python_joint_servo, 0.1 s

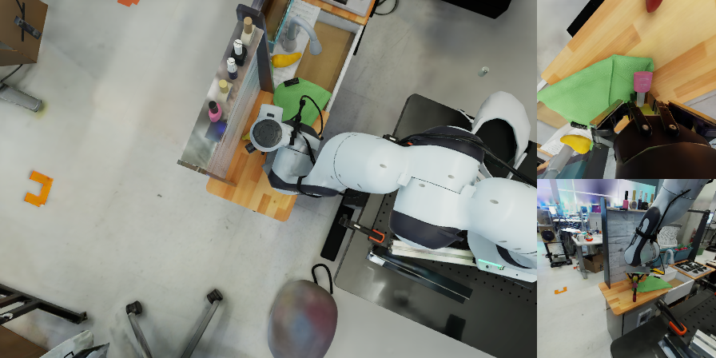R joints 5 73 -5 -81 -2 158 38, 675 -11 21, 7 -9 -99, 53 85 -4, 32. Camera 584 162 1259, 2 -5 -100, -91 -42 0
arm.servo_j([0.085, 1.272, -0.095, -1.417, -0.037, 2.758, 0.660])
arm.gripper.move(0.032)

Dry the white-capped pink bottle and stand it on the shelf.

arm.servo_j([0.081, 1.272, -0.090, -1.416, -0.036, 2.757, 0.656])
arm.gripper.move(0.029)
